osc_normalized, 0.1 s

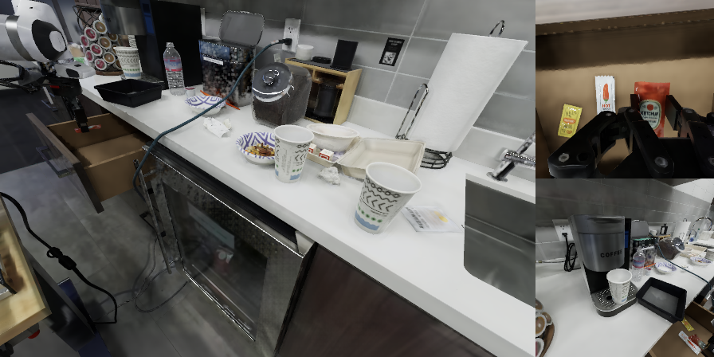R 357 261 -56, -2 0 -100, 8 100 0, 34. Camera 191 -675 313, 66 47 -59, 63 -77 9

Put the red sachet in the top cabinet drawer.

[0.008, 0.001, -0.089, 0.000, 0.000, 0.000, 1.00]
